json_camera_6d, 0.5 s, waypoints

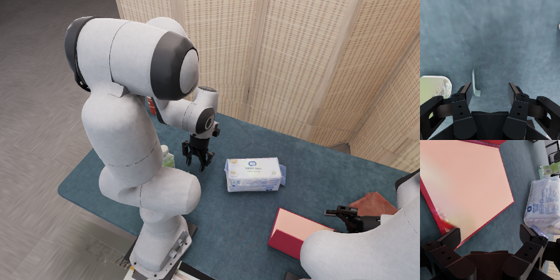R 429 298 854, -73 12 67, -39 -88 -26, 85. L -60 103 975, -16 84 52, 86 37 -34, 51. Camera 892, 0 -64 -77
{"right": {"position": [0.429, 0.298, 0.854], "rotation": [-0.555, 0.455, -0.697, -0.390, -0.882, -0.265], "gripper": 0.085}, "left": {"position": [-0.060, 0.103, 0.975], "rotation": [0.478, -0.399, 0.782, 0.864, 0.373, -0.338], "gripper": 0.051}}

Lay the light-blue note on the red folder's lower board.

{"right": {"position": [0.430, 0.299, 0.854], "rotation": [-0.554, 0.451, -0.700, -0.380, -0.885, -0.268], "gripper": 0.085}, "left": {"position": [-0.062, 0.106, 0.980], "rotation": [0.487, -0.399, 0.777, 0.855, 0.400, -0.330], "gripper": 0.051}}
